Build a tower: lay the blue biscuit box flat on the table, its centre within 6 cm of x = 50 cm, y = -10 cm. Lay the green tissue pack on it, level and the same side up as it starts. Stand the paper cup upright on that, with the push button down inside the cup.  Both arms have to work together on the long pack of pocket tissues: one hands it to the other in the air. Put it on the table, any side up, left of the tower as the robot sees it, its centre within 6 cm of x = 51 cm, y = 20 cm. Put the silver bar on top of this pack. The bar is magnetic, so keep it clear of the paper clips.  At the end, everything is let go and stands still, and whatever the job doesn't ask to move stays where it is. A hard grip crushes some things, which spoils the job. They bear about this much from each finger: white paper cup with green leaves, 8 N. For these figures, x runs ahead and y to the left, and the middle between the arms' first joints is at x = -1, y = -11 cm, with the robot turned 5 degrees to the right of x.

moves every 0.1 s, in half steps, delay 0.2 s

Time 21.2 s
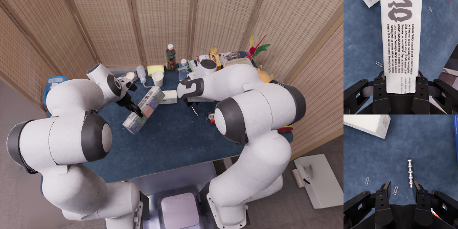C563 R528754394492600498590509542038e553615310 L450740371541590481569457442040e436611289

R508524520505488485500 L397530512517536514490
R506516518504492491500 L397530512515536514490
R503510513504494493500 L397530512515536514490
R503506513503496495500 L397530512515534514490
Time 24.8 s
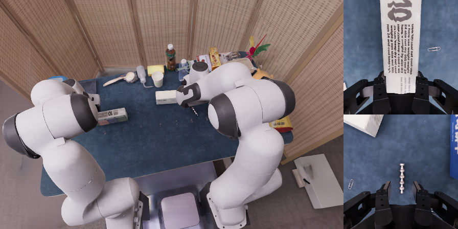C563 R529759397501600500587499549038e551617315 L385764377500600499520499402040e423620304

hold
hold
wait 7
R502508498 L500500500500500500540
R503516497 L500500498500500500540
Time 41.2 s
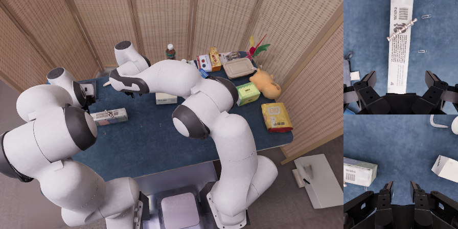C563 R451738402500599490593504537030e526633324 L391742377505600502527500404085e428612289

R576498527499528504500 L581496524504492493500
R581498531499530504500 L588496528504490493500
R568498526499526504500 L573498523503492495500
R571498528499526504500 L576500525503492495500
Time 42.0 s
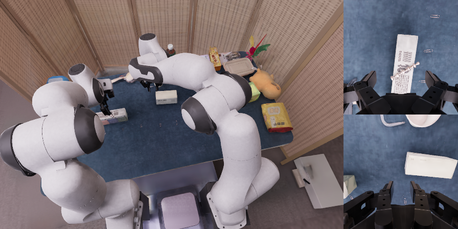C563 R474739412497599486599505513030e533631326 L414743385509600505533502405085e432612290

R573498529499528504500 L577508532502492492460
R581498533499530504500 L586510536502492492460
R568496526499526504500 L570506534501492494460
R570496526497526503500 L574506537501492494466
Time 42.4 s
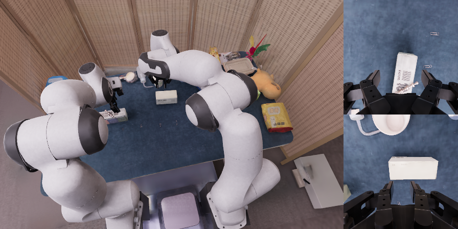C563 R485740417495599485600505501030e537630327 L424744388510599506535502406063e434612292

R572496526498528502500 L577506542502492492475
R581498531496530501500 L586508546502490492484
R567498523498526502500 L573508541502492492493
R570498526495526503500 L575508541501492494500
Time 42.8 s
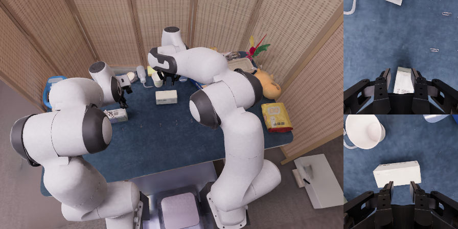C563 R495740422493599485599505488030e540630329 L435745392512599507538502407029e436613294

R571500530495528503500 L579508542502492492500
R578502534495530503500 L586508546502492492500
R565502531496524501500 L573506541501492494500
R565502537496526501500 L577508542501492494500
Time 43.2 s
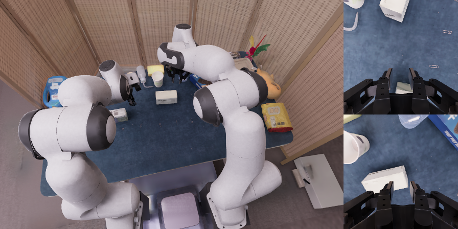C563 R507740426490598484597505475030e543630330 L446746396514599509540502409029e438615297

R566504542496528501500 L579508542502492492500
R573506549495530503500 L586510546502492492500
R560506542495524503500 L573508541501492494500
R566508546495526503500 L577510542501492494500
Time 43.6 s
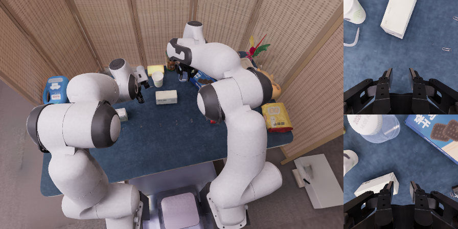C563 R518740430489598483593505463030e546631332 L457747401516598510543503410029e440616301

R567508548496528501500 L580510545501492494500
R574506552496530501500 L588510546502492492500
R562506545496524501500 L573508541501494494500
R566506546496524501500 L577508542501494494500
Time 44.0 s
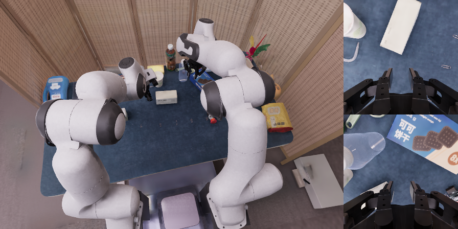C563 R529741435486597482587504452030e550634336 L468748405517598512546503411029e443619305

R567506548496526501500 L578510544499492494500
R576508554496530501500 L587510548501492494500
R561506547498526502500 L575508541501494494500
R567508548498526502500 L577510542501494494500
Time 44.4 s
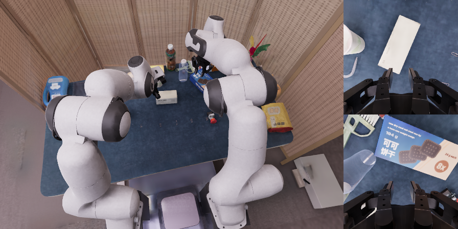C563 R539741440484597482581502441030e553637339 L479749409519597513548502412029e446621308

R569508548496526501500 L580510545501492494500
R578508553495530503500 L587510548501492494500
R563506547496524501500 L575510541501494496500
R563522547498524502500 L578510544501494496500
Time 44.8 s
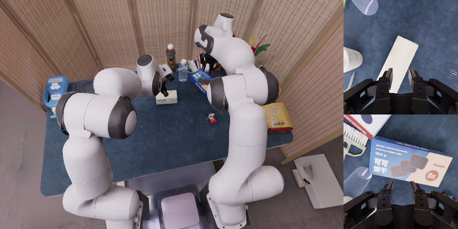C563 R550742445482597482573501431030e557641343 L490750413522597514551501414029e449625312

R557536546498522502500 L580512547501494496500
R559548548496524501500 L587512550503492497500
R547542539498518502500 L570510544502494498500
R532544532498512502500 L574510545502494498500
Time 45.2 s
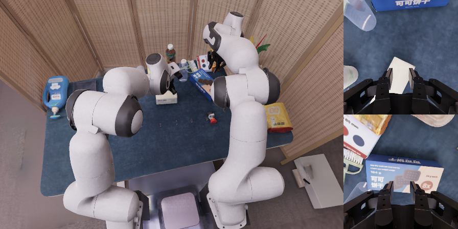C563 R559745449479596483565500424030e560646346 L501751418524596515553500416029e453629316

R517542524500508500500 L575512548502494498500
R508544520500506500500 L585512552502494498500
R504534517 L568510544
R504522519 L570510544502496500500
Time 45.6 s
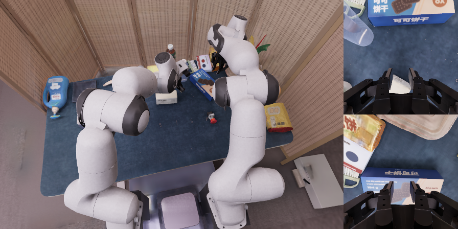C563 R563752451478596482561499421030e562652350 L512752422526595517556500417029e457633319

R504510519 L564510543502496500500
R504504519 L562508543502494500500
R504500517 L557508537
R505502515 L550508534
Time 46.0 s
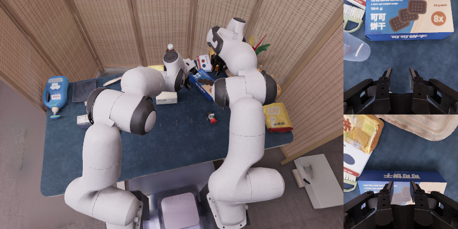C563 R563754452478596481561498421030e562654351 L522753426527594519558500418029e461638322

R505504513 L541506528500498502500
R506506510 L533504526
R505506507 L528504523
R501504504 L524502520500498502500
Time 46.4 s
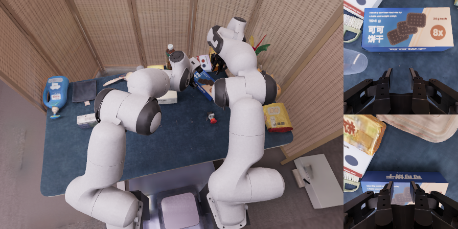C563 R563754453478596482560499420030e563655351 L528754429528594520559500419029e465642324

R500500502 L523502517
L523502515
L523500515
L520500513
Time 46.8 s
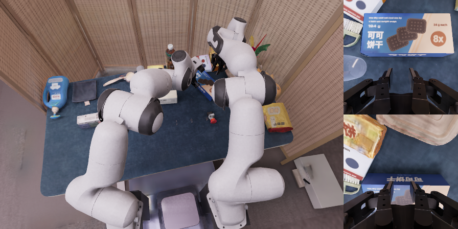C563 R564755454478596483560500420030e563656351 L531754430529594521560499420029e466644325

L514500511
L508500508
L506500508
L505498507
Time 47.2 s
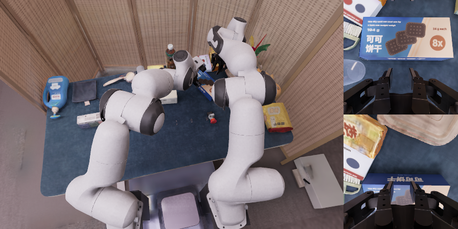C563 R564754454478596483560500420030e563656351 L532754431529593521560499420029e467645326

L505498507
L507498506
L505500503
L503502503
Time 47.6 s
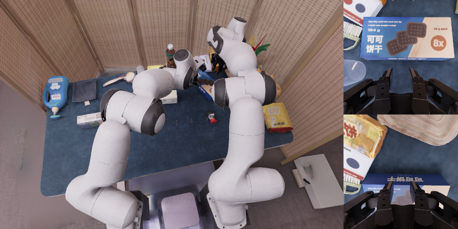C563 R564754454478596483560500420030e563656351 L533754432528594521560500420029e468646326

hold
hold
hold
hold
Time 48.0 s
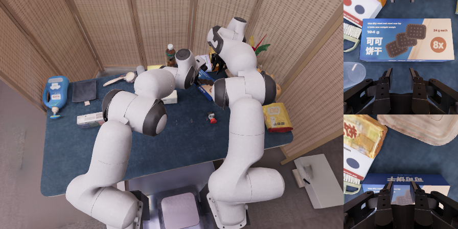C563 R564754454478596483560500420030e563656351 L533755432527594520560500420029e468646326

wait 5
R505524497 L504520499
R509546496500502500500 L508542500
R511548496 L508544500500502500500
R508558500 L510550502
R507560504 L511546507
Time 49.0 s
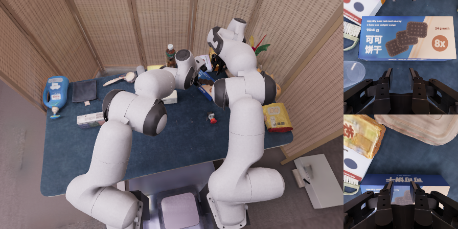C563 R564757453478596482560499420030e563656352 L533758431526595519560500420029e469648326

R505548507 L510534508
R502542509 L512530509
R500538508 L514526509
R493528505 L519520515505502497500
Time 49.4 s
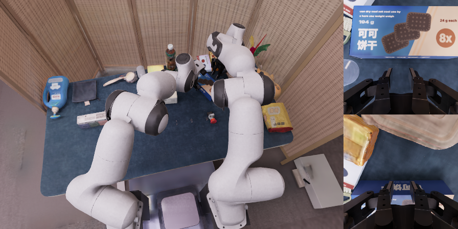C563 R565764452479596482559498419030e563658352 L533764431526595518560499420029e470651328

R489522502 L523514517505502497500
R486516499 L524508520505502497500
R484512496 L526506520
R483508494 L525504518
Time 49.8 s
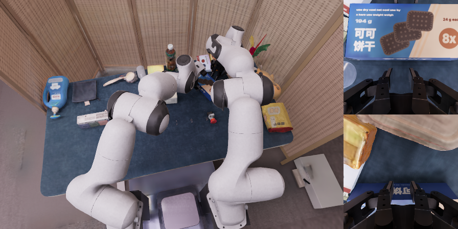C563 R564766452478596482559498419030e562659353 L534766432526595519560499420029e470653329

R481504492 L525504518
R486502491 L520506513
R489498493 L514506509
R491498494 L511506507
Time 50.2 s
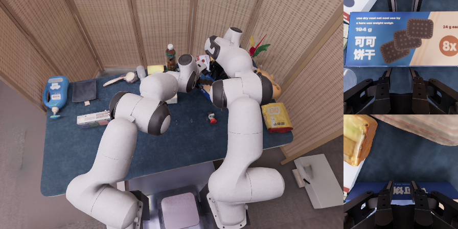C563 R562768451479596483559499419030e562659353 L537766434527594520559500420029e471655330

R491498494 L511504507
R491498494 L511504507
R491498494 L509504506
R491498494 L509504504
